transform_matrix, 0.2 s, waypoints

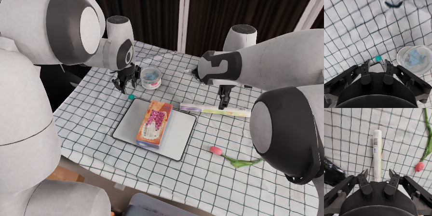R 620 9 89, 0 -1 -100, -97 -26 0, 68. L 550 402 66, 0 1 -100, 92 -39 -1, 47. Camera -3 0 795, 55 24 -80, 40 -92 -1
right matrix: 0.261 -0.965 0.001 0.620 -0.965 -0.261 -0.005 0.009 0.005 0.000 -1.000 0.089; gripper: 0.068
left matrix: 0.393 0.919 -0.004 0.550 0.919 -0.393 0.015 0.402 0.012 -0.010 -1.000 0.066; gripper: 0.047

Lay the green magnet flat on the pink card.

right matrix: 0.262 -0.965 0.001 0.620 -0.965 -0.262 -0.006 0.009 0.006 0.000 -1.000 0.089
left matrix: 0.384 0.924 -0.004 0.552 0.924 -0.384 -0.001 0.396 -0.003 -0.003 -1.000 0.068
